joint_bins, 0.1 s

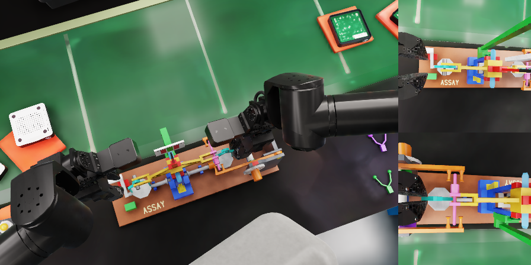R joints -79 -51 98 -120 -34 55 39, 374 -132 113, -1 26 -97, 100 3 0, 6. L joints -55 56 -66 -132 2 71 -70, 372 159 182, 0 -25 -97, -100 -2 0, 21. Camera 153 38 1142, 28 -9 -96, -32 -95 0

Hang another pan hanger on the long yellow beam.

129 129 128 129 128 128 127 0 128 128 128 128 128 128 128 61
